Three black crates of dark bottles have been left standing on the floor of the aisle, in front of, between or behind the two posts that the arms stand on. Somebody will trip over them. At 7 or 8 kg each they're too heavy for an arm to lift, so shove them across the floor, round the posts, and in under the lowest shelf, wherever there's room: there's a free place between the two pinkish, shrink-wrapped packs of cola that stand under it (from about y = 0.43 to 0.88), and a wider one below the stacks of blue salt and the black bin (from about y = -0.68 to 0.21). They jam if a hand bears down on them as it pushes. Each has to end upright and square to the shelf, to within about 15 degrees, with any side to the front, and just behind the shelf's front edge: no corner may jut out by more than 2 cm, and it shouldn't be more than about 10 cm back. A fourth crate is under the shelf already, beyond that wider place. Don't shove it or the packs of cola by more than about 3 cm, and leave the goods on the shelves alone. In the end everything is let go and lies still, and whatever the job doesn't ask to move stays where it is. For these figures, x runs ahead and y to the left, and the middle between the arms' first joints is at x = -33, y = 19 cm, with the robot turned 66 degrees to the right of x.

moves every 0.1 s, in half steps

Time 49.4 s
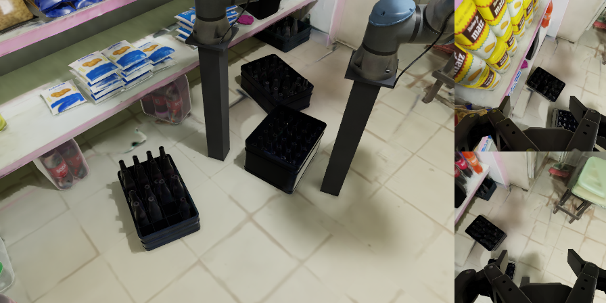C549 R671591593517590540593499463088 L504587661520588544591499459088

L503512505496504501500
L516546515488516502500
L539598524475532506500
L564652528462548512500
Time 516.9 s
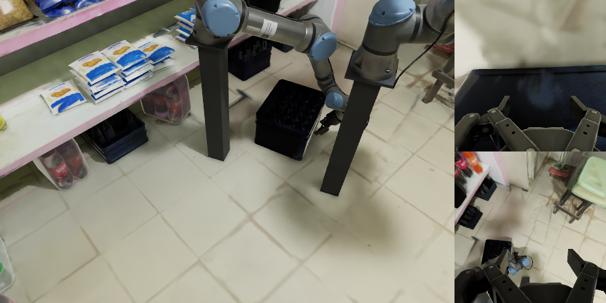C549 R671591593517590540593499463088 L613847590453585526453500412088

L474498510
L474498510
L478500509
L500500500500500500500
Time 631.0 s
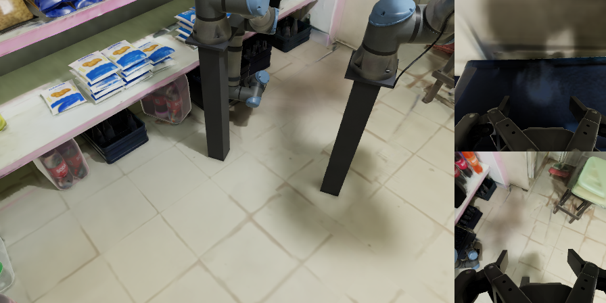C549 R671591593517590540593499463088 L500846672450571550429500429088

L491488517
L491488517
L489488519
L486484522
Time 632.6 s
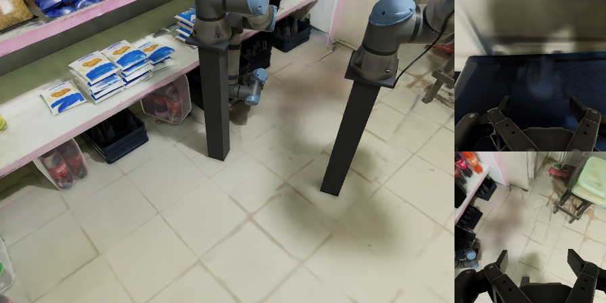C549 R671591593517590540593499463088 L498844674450571550429500430088

L489488517
L486484522
L500500500500500500500
L500500500
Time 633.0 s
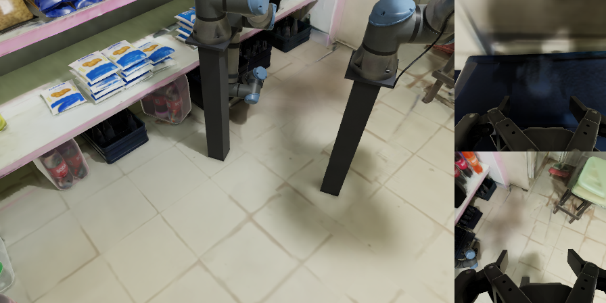C549 R671591593517590540593499463088 L497843674450571549429499430088

L512504490
L507502495
hold
L502512498502500500500
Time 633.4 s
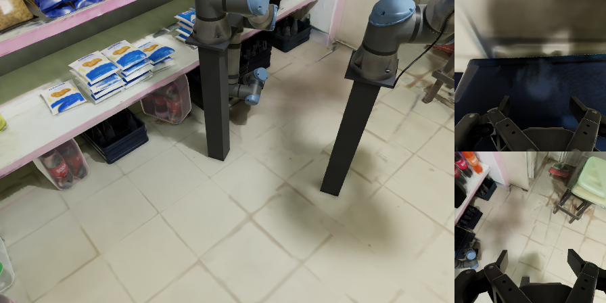C549 R671591593517590540593499463088 L498843673450571550429499430088

L504524501504500503500
L504532499
L497518504
L493502507
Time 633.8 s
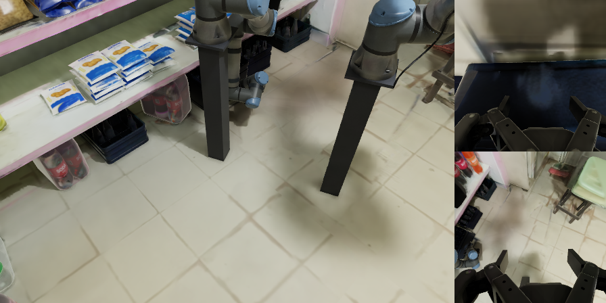C549 R671591593517590540593499463088 L498847673449570551429499430088

L490492513
L492488515
L491488517
L491488517
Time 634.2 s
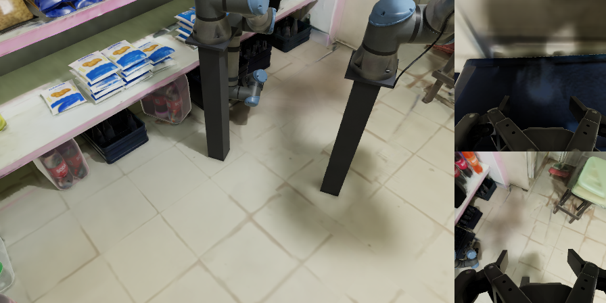C549 R671591593517590540593499463088 L497846675450570551429499430088

L489488517
L487486520502498500500
L500500500500500500500
L500500500
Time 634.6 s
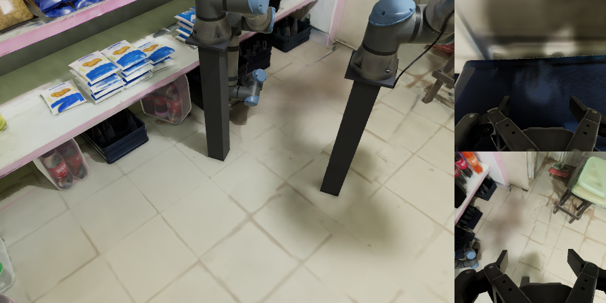C549 R671591593517590540593499463088 L496846674450571550429498430088

L511504496
L508500503
L507502497
L495496503502500500500
